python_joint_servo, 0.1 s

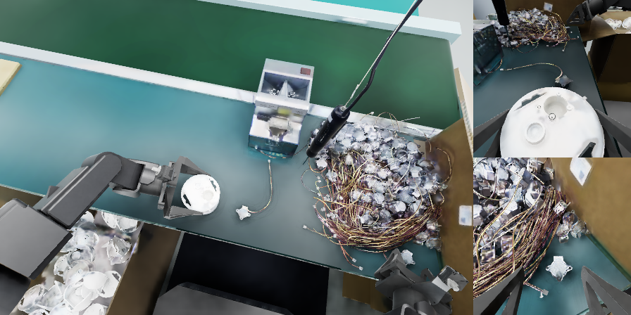R joints 6 3 -8 -97 -3 -16 33, 405 -333 50, 78 -34 -53, -40 -92 0, 63. L joints 36 -29 -41 50 -6 -68 36, 450 144 56, 8 -95 -31, -100 -9 1, 90. Camera 319 25 619, 39 10 -92, 23 -97 0
right.servo_j([0.105, 0.057, -0.136, -1.697, -0.060, -0.281, 0.582])
right.gripper.move(0.063)
left.servo_j([0.632, -0.499, -0.720, 0.874, -0.108, -1.183, 0.632])
left.gripper.move(0.090)

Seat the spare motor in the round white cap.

right.servo_j([0.087, 0.074, -0.145, -1.646, -0.075, -0.270, 0.560])
right.gripper.move(0.064)
left.gripper.move(0.082)
